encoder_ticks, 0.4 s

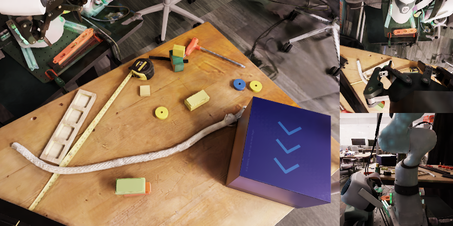R joints -2 -27 -7 -149 1 108 -8, 320 -38 191, -24 10 -97, 1 99 10, 82. Camera 779 -190 588, -30 35 -89, 75 66 0
2027,1738,1966,356,2058,3280,1951,82

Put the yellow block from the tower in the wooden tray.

2076,1790,2000,376,2080,3344,1951,73
